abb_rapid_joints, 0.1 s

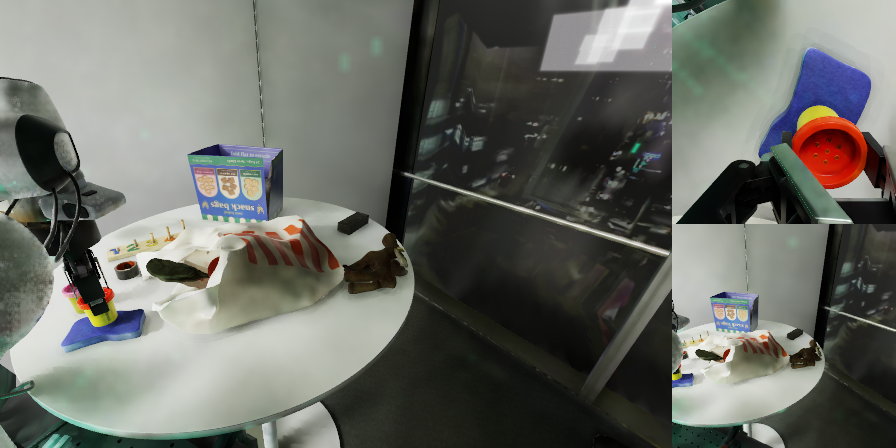R joints 57 -22 -19 -170 -15 148 75, 231 210 72, 1 0 -100, 38 93 0, 51. Camera 33 -321 426, 84 33 -43, 39 -92 4
MoveAbsJ [57.5,-22.2,-18.8,-170.3,-15.5,147.9,75.4], vmax, fine, tool0;
g_MoveTo 50.7;

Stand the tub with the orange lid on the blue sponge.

MoveAbsJ [57.8,-18.8,-19.0,-170.9,-15.2,151.7,75.4], vmax, fine, tool0;
g_MoveTo 10.2;
